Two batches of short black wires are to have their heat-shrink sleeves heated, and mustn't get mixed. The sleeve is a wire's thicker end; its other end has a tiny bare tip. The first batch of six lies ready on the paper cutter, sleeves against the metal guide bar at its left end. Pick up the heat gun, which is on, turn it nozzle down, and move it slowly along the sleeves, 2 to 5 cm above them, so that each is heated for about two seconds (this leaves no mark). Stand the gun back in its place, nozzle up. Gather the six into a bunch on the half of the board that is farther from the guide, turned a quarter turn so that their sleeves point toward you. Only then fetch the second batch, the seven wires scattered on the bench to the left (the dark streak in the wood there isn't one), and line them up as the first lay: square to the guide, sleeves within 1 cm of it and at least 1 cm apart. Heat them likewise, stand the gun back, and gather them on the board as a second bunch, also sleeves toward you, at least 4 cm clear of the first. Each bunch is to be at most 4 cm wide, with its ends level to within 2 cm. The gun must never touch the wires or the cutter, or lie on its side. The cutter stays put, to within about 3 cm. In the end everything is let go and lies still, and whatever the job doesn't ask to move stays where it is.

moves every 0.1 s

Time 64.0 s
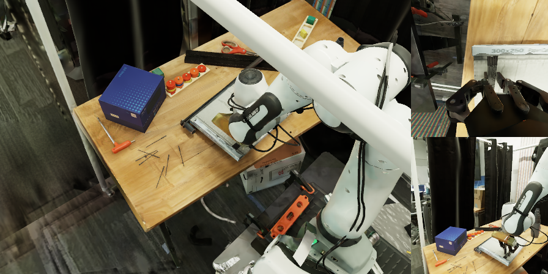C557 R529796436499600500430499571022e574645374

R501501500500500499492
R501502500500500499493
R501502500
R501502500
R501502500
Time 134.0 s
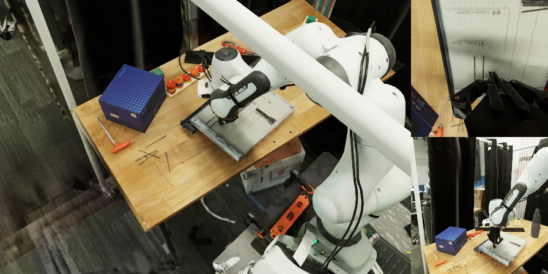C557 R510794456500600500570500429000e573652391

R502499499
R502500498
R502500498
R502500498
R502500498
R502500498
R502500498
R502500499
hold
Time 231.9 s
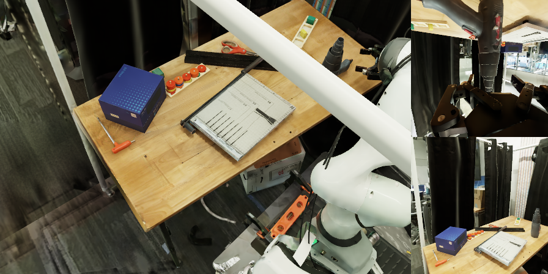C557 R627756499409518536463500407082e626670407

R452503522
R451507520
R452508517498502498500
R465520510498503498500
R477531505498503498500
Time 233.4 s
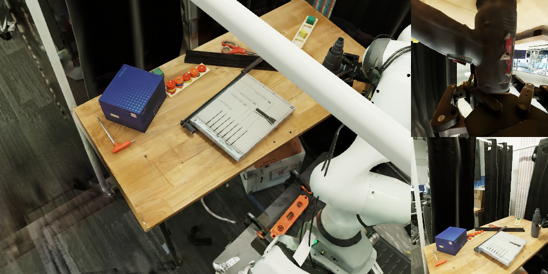C557 R607774505408519536464499407082e621676414

R502501501
hold
R500498499
R500497498
R499497498
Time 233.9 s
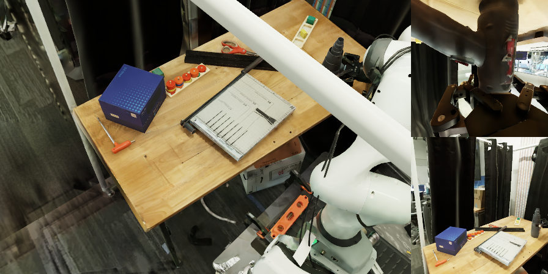C557 R608775506409519537463499407082e621676414

R499498498
R499499497
R499500497
R499501497
R499501498
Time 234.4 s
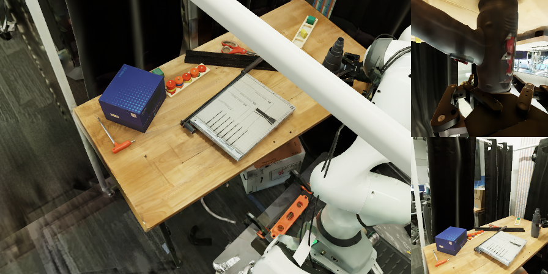C557 R608774506409519537462499407082e621675414

hold
hold
hold
hold
R500500500500499499460
R500500499500499499460
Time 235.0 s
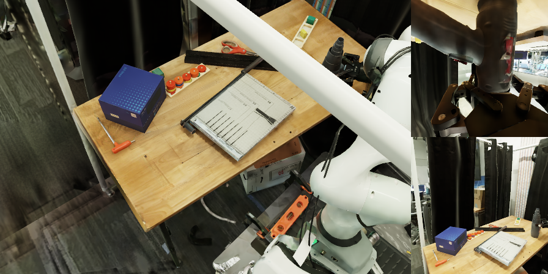C557 R608774506409519537462499407079e621675414

R500500499500499499460
R500501499500499500460
R500501499500499500460
R500501499500499500460
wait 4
R500477499496499501490
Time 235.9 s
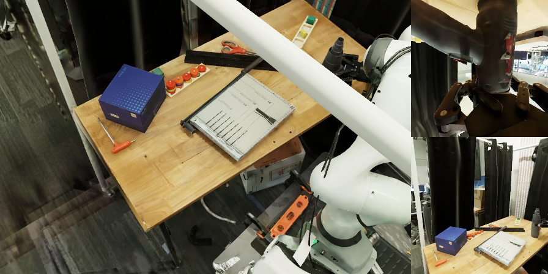C557 R608774505409520537463500407068e621674413

R500453499492498503490
R499435499481496507490
R499420501472495512490
R496413500466493514490
R495415497463492515490
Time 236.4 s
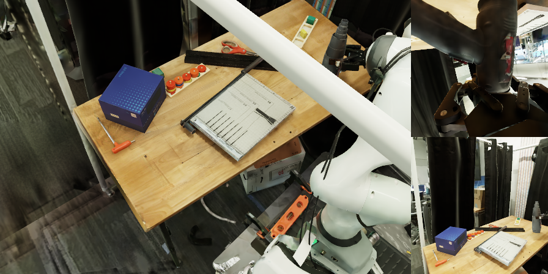C557 R606757504406522525470471409068e620669409

R492420493462492514490
R489425490461492514490
R484429486460492513490
R480431483459492512490
R472436478458491511490
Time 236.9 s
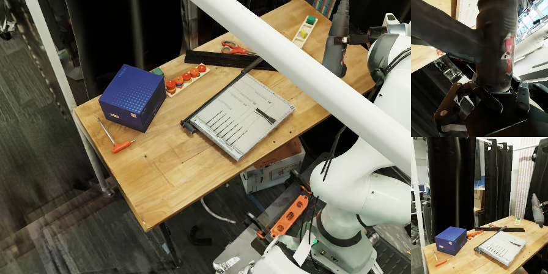C557 R602735499401516506484428433068e618665406

R466440474458491510490
R458448470458491509490
R454455467458491508490
R451462462457492507490
R449467459457492507490
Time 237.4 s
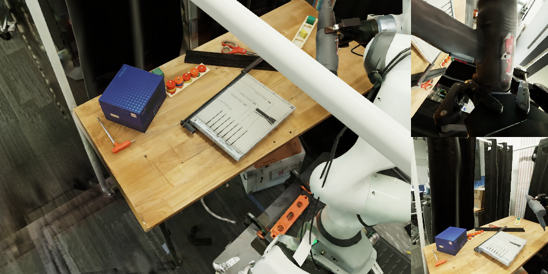C557 R587724489401508489495403476068e614660403

R449472457457492506490
R449475456456493505490
R450478455456493503490
R450479455456493502490
R451482455456493501490
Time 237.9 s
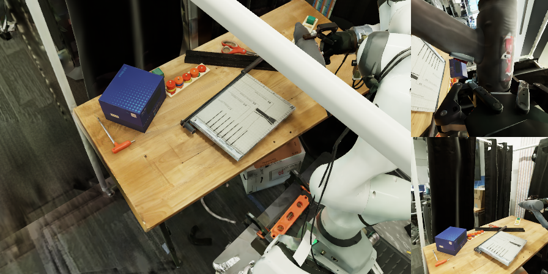C557 R571723476402498478497402522068e608656399

R451484456456493501490
R452488458456493499490
R452491460456493498490
R452494463456494497490
R452496465456495495490
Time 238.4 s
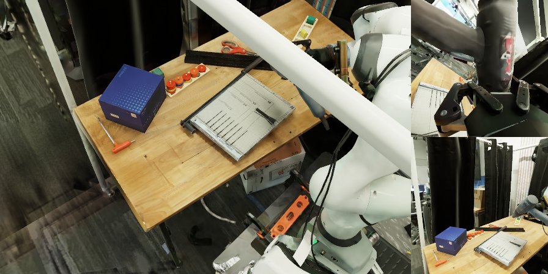C557 R551726458406488469486430570068e602652395

R452497467456495494490
R453497470456496494490
R453498472456497493490
R453499473456497492490
R450501471461498492490
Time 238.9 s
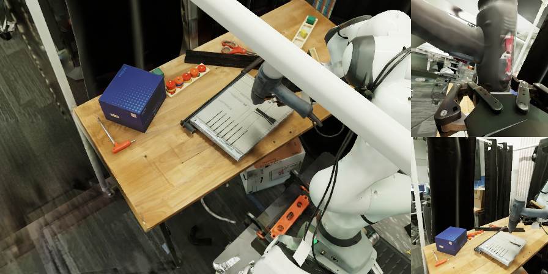C557 R534733443407484466471475592068e597651394

R448502470465499493490
R449509470476501496490
R451516472484502499490
R464520482490504501490
R475522493493504502490
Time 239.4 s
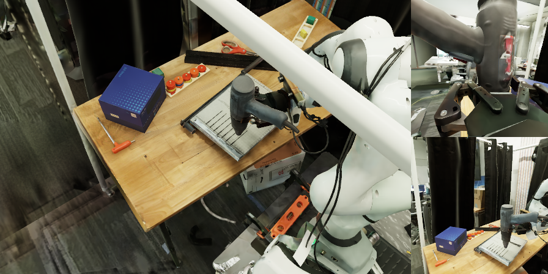C557 R518744428408484465465498594068e592651394

R487520504495505503490
R493517512496506504490
R496507515496506504490e493512517
R496499517497505504490e493508511
R496492517497504504490
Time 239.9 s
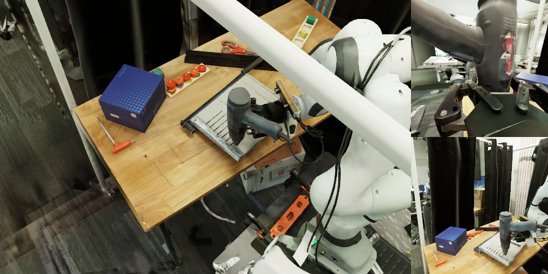C557 R516752426407485467467499594068e590654399

R495487517497504504490
R495486516497504505490
R495486516497504505490
R497487512497503504490
R498491508497501503490
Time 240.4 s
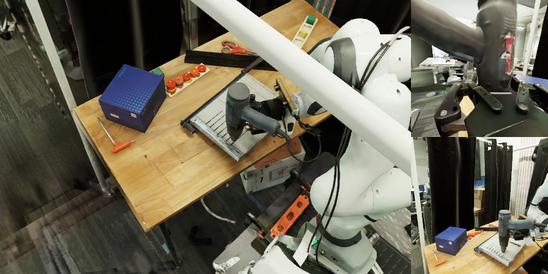C557 R515750430406482470470498595068e589655399

R500495505497500501490
R500499502
hold
hold
R499500500
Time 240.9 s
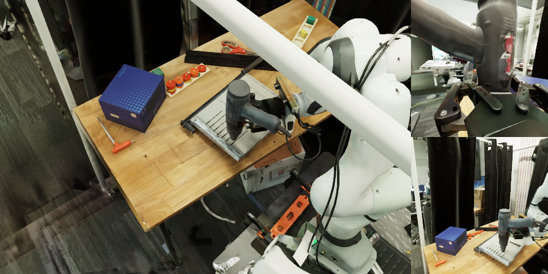C557 R515749431407480470470500595068e589655400

R498500501
R497499502
R497499502
R497500502
R497500502
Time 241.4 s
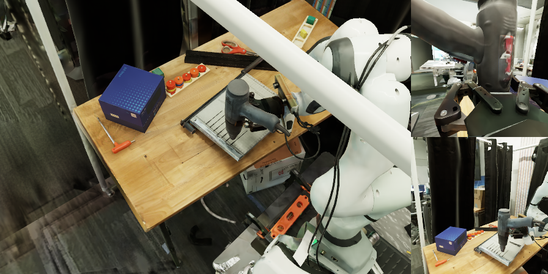C557 R514749431407480470469500595068e588655400

R497501503
R497501503
R497501503
R496501503
R496501502
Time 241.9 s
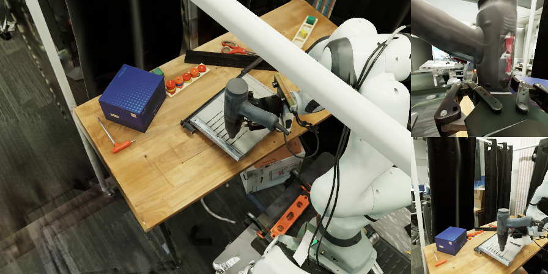C557 R514749432407480470469501595068e588655401

R496501502
R496501502
R496500502
R496500503
R496501503
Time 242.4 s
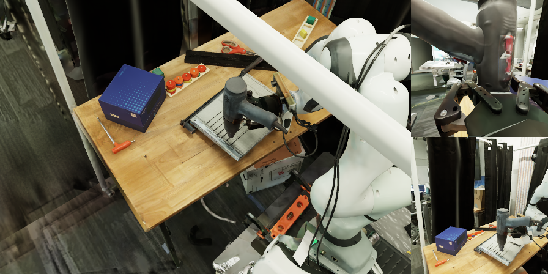C557 R513749433407480470469501595068e588656401

R495501503
R495501502
R495501502
R495501502
R495501502
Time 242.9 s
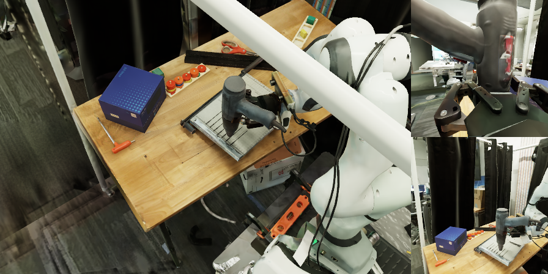C557 R512749434407480470469501595068e587656401

R495501503
R495502503
R495502503
R495502502
R495502502
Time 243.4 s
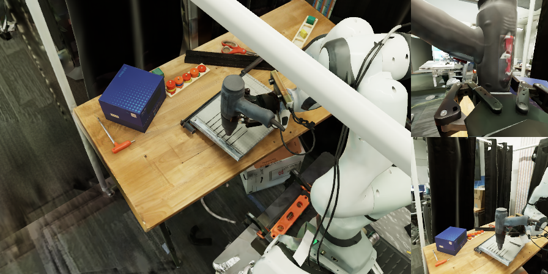C557 R511749435407480470469501595068e587656402

R495502502
R495502503
R494502503
R494502503
R494502503
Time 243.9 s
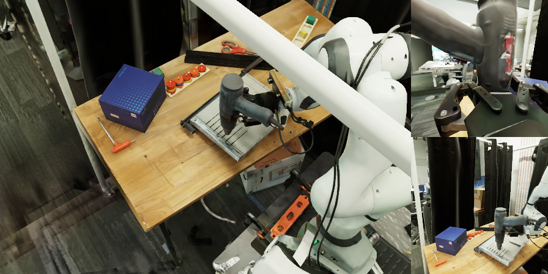C557 R510748436407479470469501595068e587657402

R495502503
R495503503
R495503503
R494503503
R494503503
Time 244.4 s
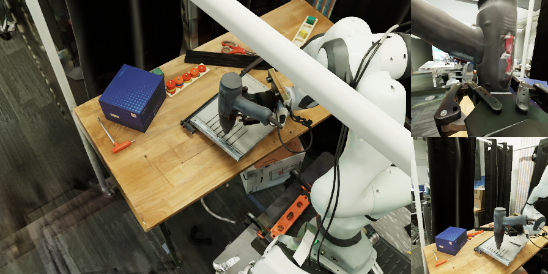C557 R509748437407479470469501595068e586657403

R494503503
R494503503
R494503503
R494504503
R494504503
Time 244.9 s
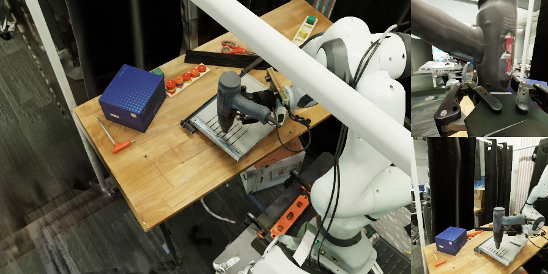C557 R508748438407479470469501595068e586658403

R495504504
R494504504
R494504504
R494504504
R494504503
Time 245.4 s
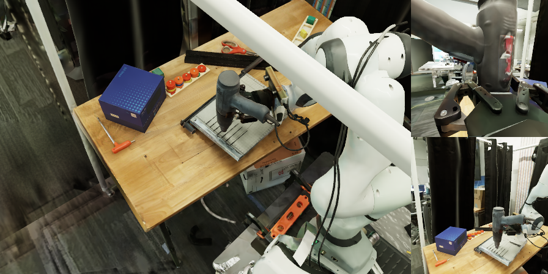C557 R507748439407479470469501595068e586658404

R494504503
R494505504
R494505504
R494505504
R494505504
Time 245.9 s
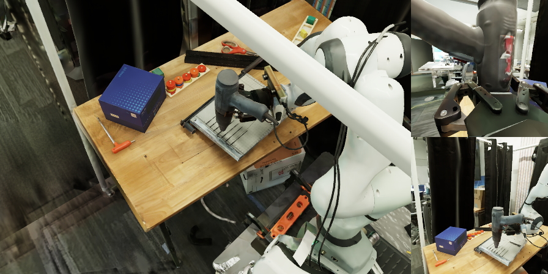C557 R507748440407478470469501595068e585658404

R494505504
R493505504
R493505504
R493505504
R493505504
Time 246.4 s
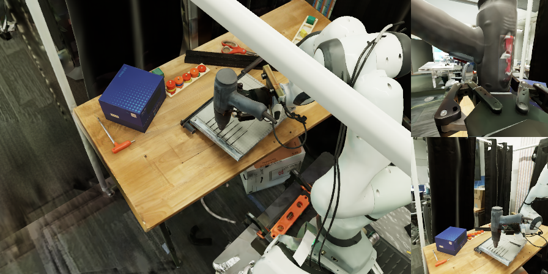C557 R505748441407478470469501595068e585659404

R494505504
R494505504
R494505504
R494505504
R494505504
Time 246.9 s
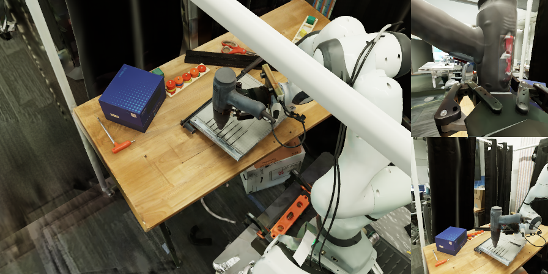C557 R505748441407478470469501595068e585659405

R495505503
R495505502
R496505502
R496505502
R497504501
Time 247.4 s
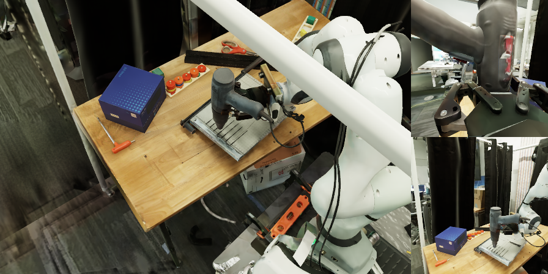C557 R504749442407480470469500595068e584659405

R498502501
hold
R502499501
R502499501
R502499501
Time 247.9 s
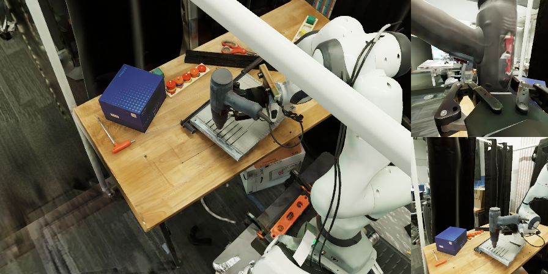C557 R503749442407481470469500595068e584659405

R501499501
R499499501
R498499501
R497499502
R497500502
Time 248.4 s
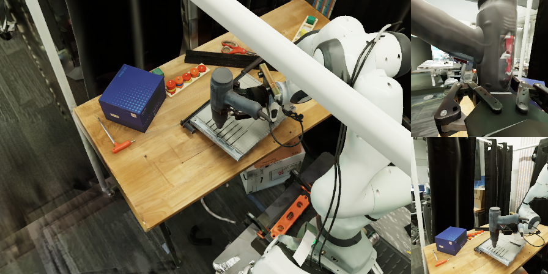C557 R503749443407480470469500595068e585659405

R497500503
R497501503
R496501503
R496501503
R496502503
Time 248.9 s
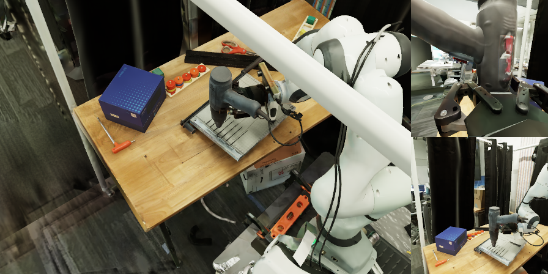C557 R502749444407481470469500595068e584659405

R496502503
R496502504
R496503504
R495503504
R495503503
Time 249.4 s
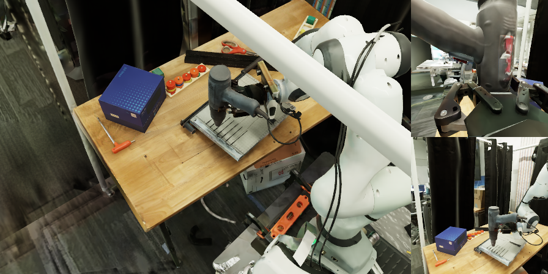C557 R501748445407481470470500595068e584659405

R495503503
R495503503
R495504503
R495504503
R495504503
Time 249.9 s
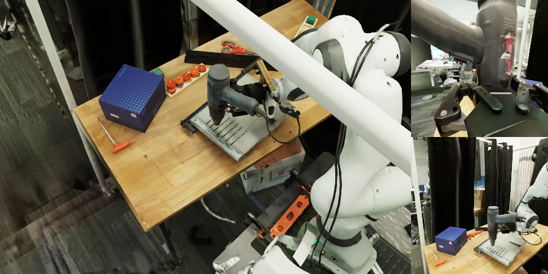C557 R501748446407481470470500595068e584660405

R495504504
R494503504
R494503503
R494503503
R494504503
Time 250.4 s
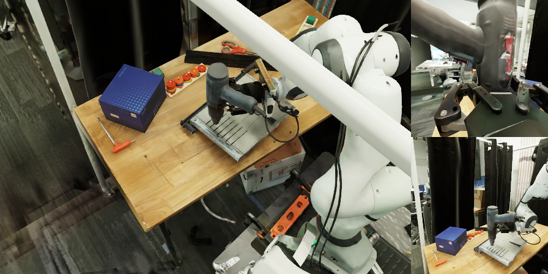C557 R500748447407480470470500595068e584660406

R494504503
R494504503
R494504503
R494504503
R494504503
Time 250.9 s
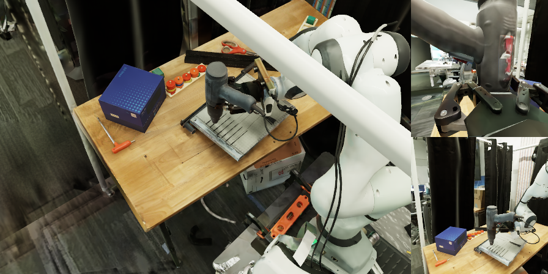C557 R499748448407480470470500595068e584661406

R493504502
R493504502
R493505502
R493505502
R493505503
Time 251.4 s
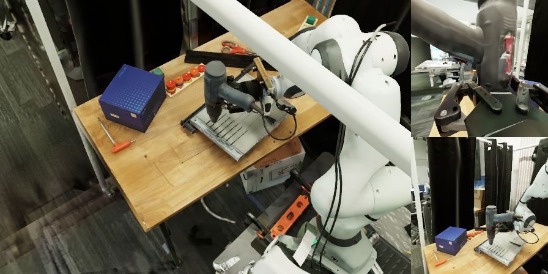C557 R498748449406480471470500595068e583661407

R493504503
R493504503
R493504502
R493505502
R493505502
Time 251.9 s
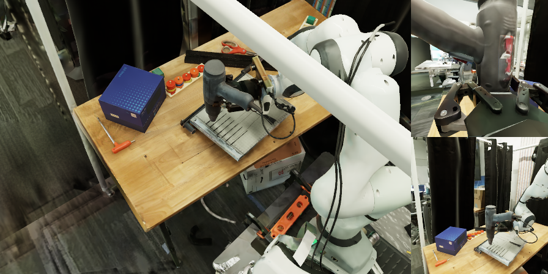C557 R497748450407480471470500595068e583662407

R493505502
R492505503
R492504503
R492504503
R493504502
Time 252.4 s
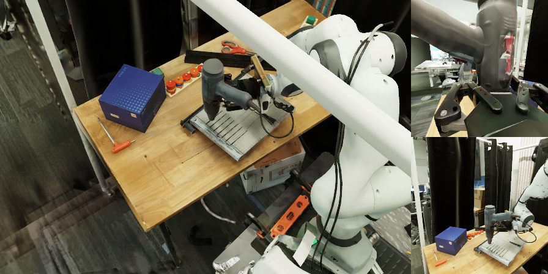C557 R496748451407480471470500595068e583662408

R493505502
R493505502
R493505502
R493505502
R493505503
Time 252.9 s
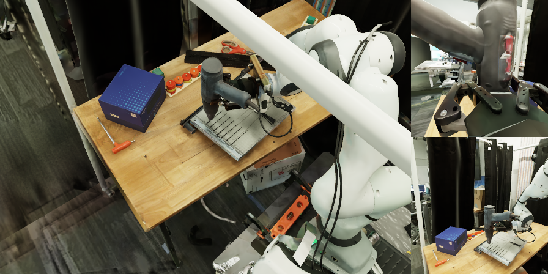C557 R495748452407480471470500595068e582663408

R492505503
R492505503
R492505502
R493505502
R493505502
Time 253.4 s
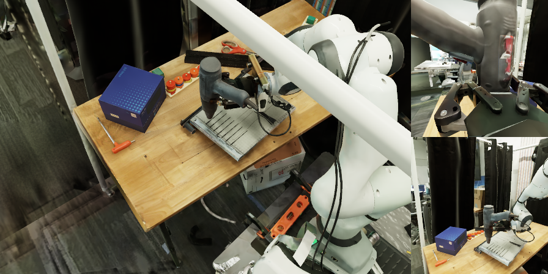C557 R494748453407480470470500595068e582663409

R493505503
R493505503
R492505503
R492505502
R492505502
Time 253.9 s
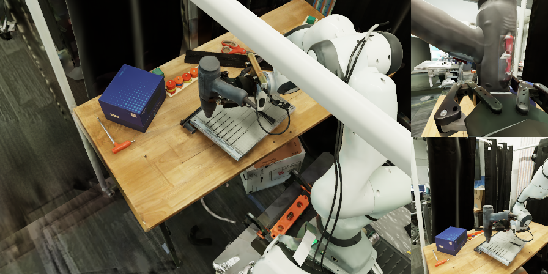C557 R493748454407480471470500595068e582664409

R493505501
R494505501
R495505500
R495505500
R496504500
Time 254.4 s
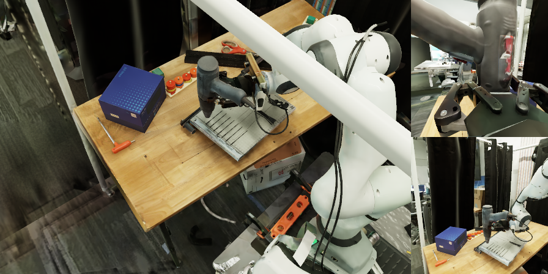C557 R492748454407480470470500595068e581664409

R497503500
R500502500
hold
R502500501
R502499501
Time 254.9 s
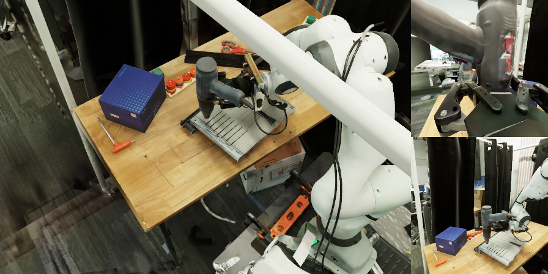C557 R492749454407481470469501595068e580664410

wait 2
R500499498
R508474501
R515449505
R533441512507502503490
R548440517515504505490
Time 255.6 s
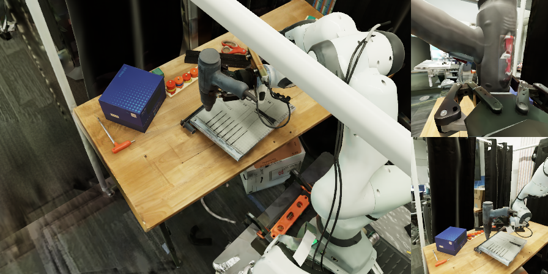C557 R495740458407480470470497595068e582661407

R560451518525506507490
R566465514532507508490
R565475512537507508490
R562480511540507508490
R559480511541506507490
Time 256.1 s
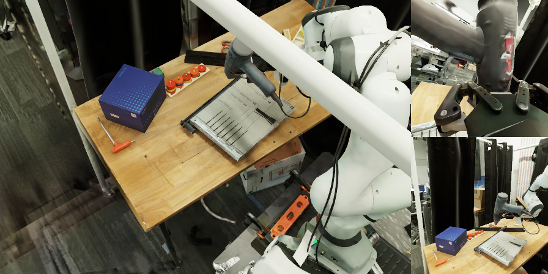C557 R517727467405482474484457589068e591656401

R557480512542506507490
R557480514542506505490
R558480514542506504490
R559482515542506503490
R560484515542506502490
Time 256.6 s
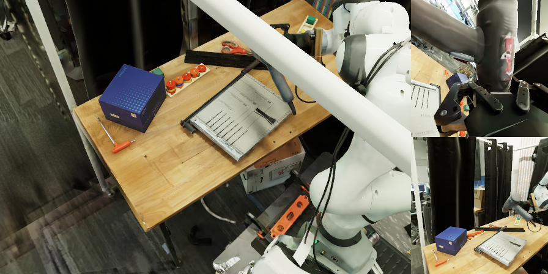C557 R538721476403488477497418557068e597654399

R561487516542506501490
R561490516542506501490
R561493516542506500490
R561496517542506499490
R561500517542506497490
